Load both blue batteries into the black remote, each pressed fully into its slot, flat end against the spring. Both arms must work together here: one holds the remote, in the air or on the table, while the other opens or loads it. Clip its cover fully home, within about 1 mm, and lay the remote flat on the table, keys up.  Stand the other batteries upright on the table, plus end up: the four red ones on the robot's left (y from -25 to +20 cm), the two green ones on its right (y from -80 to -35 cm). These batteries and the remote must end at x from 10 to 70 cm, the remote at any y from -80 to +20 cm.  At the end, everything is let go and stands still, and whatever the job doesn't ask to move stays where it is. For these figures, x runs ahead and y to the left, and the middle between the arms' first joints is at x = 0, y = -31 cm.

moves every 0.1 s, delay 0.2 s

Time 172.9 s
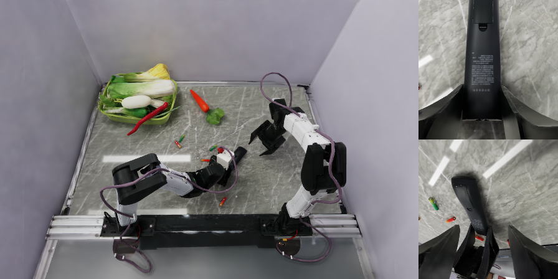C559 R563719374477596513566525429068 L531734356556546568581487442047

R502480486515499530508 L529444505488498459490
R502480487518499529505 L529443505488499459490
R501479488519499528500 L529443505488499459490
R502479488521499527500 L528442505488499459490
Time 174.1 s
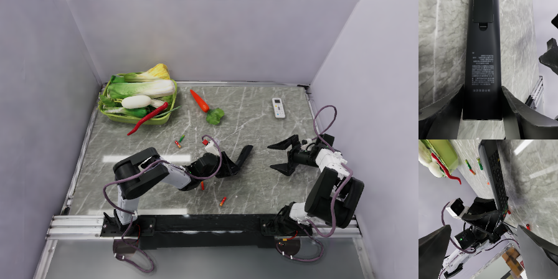C559 R575712361430550551519582446089 L540728356575539554554417485047

R487483505523499510500 L524440505488502463490
R487484508517498507500 L522441505493502468490
R490485507512497506500 L522441506493503468490
R494485503510497505500 L522440506491504468490
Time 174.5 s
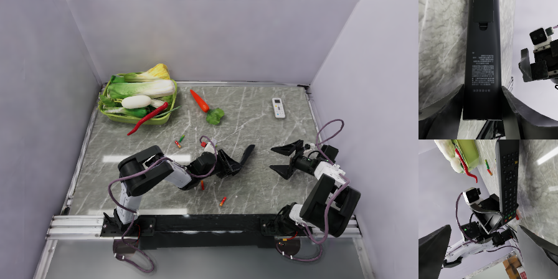C559 R574712361430535562510591460089 L543726356580534550537407504047

R494487499508497504500 L523440506490504467490
R493489495506496504500 L522439506490504467490
R492491493505496504500 L520440505493504470490
R493492493504496504500 L519440505493504470490
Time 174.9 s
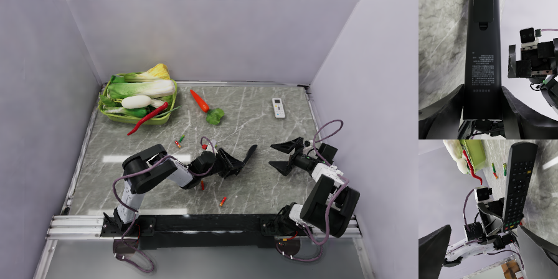C559 R575710364430531564510593465089 L545724356583531546525405518047

R494494495503497503500 L518439505493504470490
R497497498 L517440506495504471490
L514442505500503475490
L511443505504503478490
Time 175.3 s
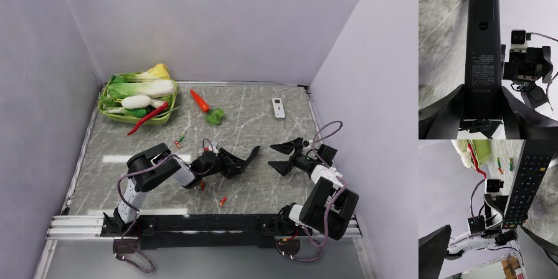C559 R573708362427526563507595469089 L548722356587527541512407536047

L509444505507502481490
L509445506509502481490
L509445506510502482490
L509446506511502482490
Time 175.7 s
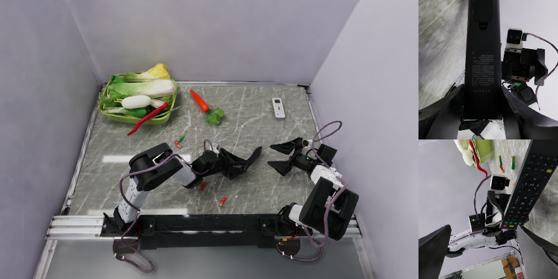C559 R573707362426526563507595469089 L549722356588526539509409541047

L508447507511501483490
L506451506511500484490
L504458504510500486490
L502465502509500489490
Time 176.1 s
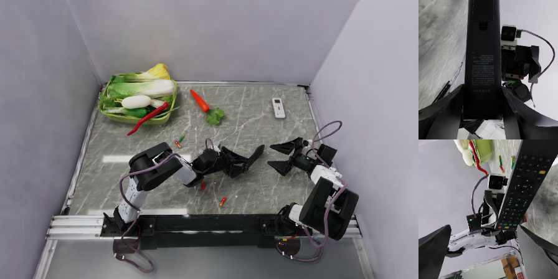C559 R573707362426526563507595469089 L551717357590521538504408540047

L501471501507500491490
L500476501506499492490
L500481501505499494490
L500485501504499496490
